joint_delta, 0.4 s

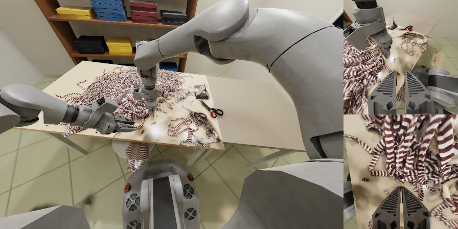R joints 51 4 -127 -67 90 -58 24, 500 25 21, 1 -1 -100, 96 -27 1, 7. L joints 72 66 -20 -146 -42 60 -43, 359 123 125, 26 -59 -77, -91 -40 0, 30. Base. Head -10 51. Camera 47 13 592, 61 -16 -77, -15 -98 9

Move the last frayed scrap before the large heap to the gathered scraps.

R521494507485506490503497 L500500500500500500500501 B500500500
